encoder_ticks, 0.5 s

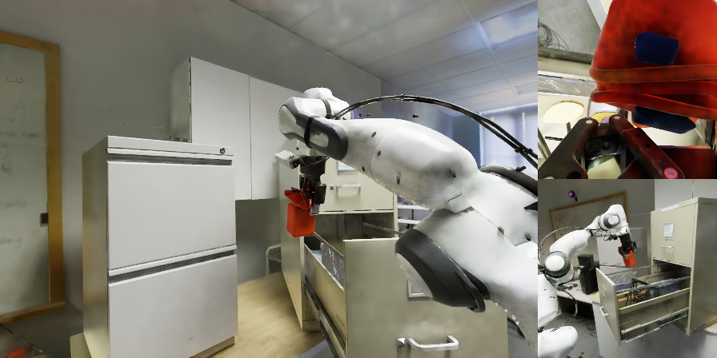R joints 51 32 -90 -58 34 78 90, 619 -54 472, 23 -12 -97, 90 -35 25, 58. Camera 43 514 555, 81 -58 2, -58 -81 -3
2630,2414,1019,1388,2440,2931,3067,58

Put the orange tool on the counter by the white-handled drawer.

2657,2475,1049,1372,2464,2954,3111,18
